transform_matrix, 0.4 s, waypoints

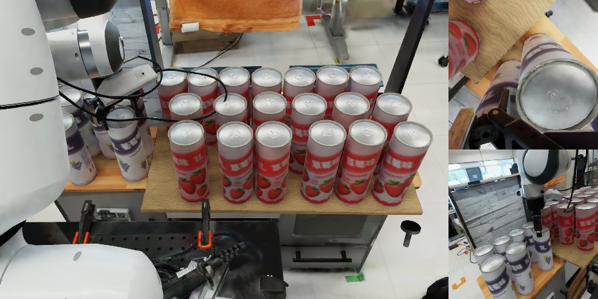R 592 120 201, 1 0 -100, -72 70 -1, 88. Camera -131 -209 908, 66 6 -75, 5 -100 -4
matrix: -0.699 -0.715 0.011 0.592 -0.715 0.699 -0.002 0.120 -0.007 -0.009 -1.000 0.201; gripper: 0.088

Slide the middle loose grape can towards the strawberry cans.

matrix: -0.699 -0.715 -0.003 0.584 -0.715 0.699 -0.007 0.120 0.008 -0.003 -1.000 0.236; gripper: 0.089
